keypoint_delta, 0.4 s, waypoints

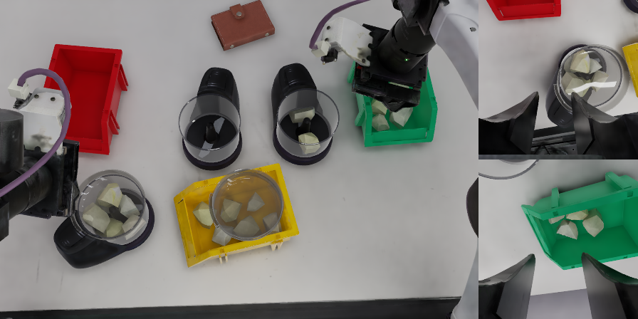R 239 733 400, -17 98 5, 17 -2 99, 57. L -252 697 229, 10 81 57, 98 0 -17, 40. Camera 868, 0 93 36, 100 0 0

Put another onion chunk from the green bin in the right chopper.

R539520521513501489456493497 L500500500505500499496500501
